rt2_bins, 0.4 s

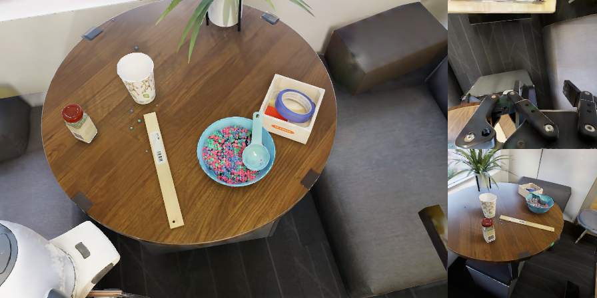R 280 174 162, -2 7 -100, 0 100 7, 68. Camera 238 -47 791, 46 0 -89, 1 -100 0

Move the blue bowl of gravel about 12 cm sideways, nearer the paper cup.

0 152 101 123 134 122 84 138
